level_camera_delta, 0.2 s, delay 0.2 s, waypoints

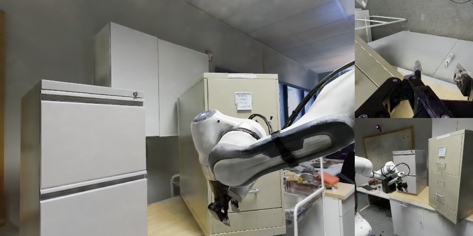R 157 278 657, 26 89 38, -68 45 -58, 45. Camera 526, 0 -4 100, 100 3 0

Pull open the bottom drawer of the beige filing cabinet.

R530500560518487479499
